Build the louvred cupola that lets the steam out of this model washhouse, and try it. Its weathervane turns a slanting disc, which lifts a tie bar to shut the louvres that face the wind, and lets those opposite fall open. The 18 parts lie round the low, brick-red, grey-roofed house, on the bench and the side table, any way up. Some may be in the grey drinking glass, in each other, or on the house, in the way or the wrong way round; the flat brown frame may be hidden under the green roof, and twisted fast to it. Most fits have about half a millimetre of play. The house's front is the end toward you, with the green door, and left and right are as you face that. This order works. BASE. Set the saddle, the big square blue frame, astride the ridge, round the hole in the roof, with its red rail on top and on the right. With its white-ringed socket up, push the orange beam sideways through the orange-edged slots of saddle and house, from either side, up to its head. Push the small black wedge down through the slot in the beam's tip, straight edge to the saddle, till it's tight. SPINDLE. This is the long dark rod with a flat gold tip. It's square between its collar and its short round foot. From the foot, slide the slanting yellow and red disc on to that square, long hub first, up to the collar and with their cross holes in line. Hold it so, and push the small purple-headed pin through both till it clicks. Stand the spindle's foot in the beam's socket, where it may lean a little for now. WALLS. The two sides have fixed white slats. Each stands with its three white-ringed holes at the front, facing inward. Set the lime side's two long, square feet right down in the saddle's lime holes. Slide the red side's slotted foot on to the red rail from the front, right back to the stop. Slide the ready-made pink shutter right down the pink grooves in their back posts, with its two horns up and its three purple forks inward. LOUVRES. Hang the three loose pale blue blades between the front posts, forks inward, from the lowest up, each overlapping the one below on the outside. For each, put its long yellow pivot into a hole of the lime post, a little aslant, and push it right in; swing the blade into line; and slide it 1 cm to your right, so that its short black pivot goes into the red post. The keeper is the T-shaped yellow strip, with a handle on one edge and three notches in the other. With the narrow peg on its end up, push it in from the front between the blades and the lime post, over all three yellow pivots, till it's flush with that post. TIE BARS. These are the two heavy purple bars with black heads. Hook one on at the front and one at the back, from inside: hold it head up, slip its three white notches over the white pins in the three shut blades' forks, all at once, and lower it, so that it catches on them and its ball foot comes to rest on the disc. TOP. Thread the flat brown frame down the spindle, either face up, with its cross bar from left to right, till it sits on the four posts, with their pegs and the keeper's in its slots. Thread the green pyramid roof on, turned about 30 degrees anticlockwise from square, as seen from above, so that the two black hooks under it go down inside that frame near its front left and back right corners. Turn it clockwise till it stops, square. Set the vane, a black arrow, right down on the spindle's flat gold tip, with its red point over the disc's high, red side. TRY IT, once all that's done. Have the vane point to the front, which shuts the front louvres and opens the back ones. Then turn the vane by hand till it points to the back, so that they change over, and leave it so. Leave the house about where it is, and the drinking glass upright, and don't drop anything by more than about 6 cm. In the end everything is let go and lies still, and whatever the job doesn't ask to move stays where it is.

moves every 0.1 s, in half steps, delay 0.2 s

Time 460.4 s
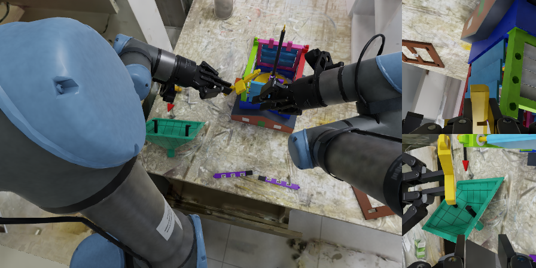C565 R523656341426564522561577481030 L506662357583556493494521598015

L508504483502508497490
L507504485502506497490
L506504489
L506506489500504497490
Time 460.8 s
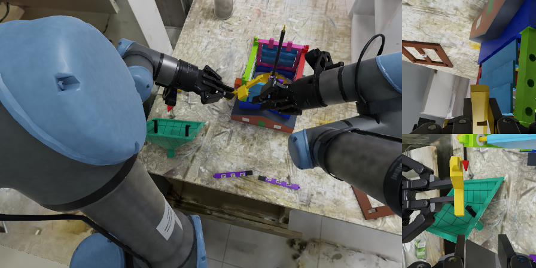C565 R523656341426564522561577481030 L508663354584554490499519598015

L505506491
L505506491501504498490
L503504492501504498490
L503502492
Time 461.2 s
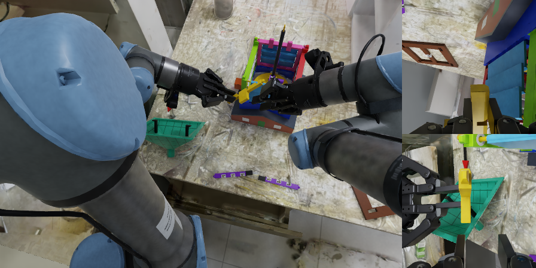C565 R523656341426564522561577481030 L509665352584553488501520598015

L505502494501504498490
L504502495
L504502495
L502502494501502498490
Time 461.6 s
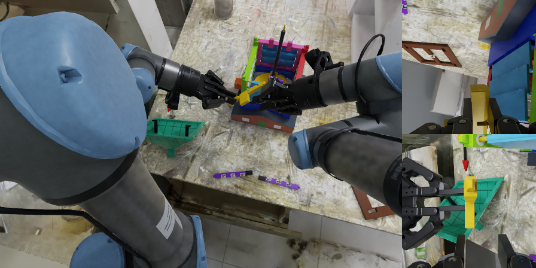C565 R523656341426564522561577481030 L509665351584552487504519598015

L502502497
L504502495
L502502497501502498490
L502502494
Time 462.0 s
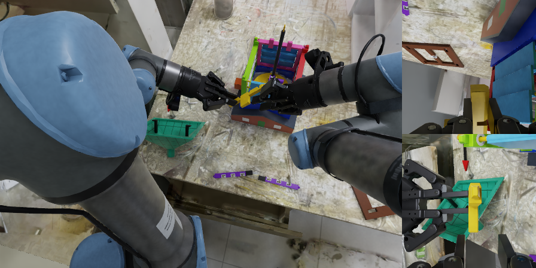C565 R523656341426564522561577481030 L510666350584552486505519598015

L501502496
L502502497501502498490
L502502497
L502502497
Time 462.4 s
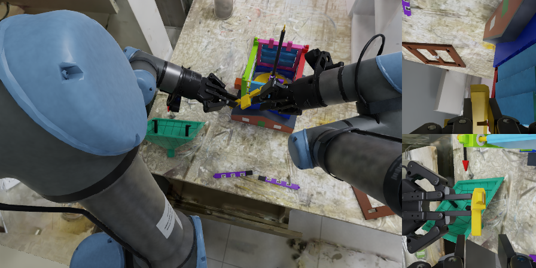C565 R523656341426564522561577481030 L510667349585551486506518598015

L502500497501502498490
hold
hold
hold
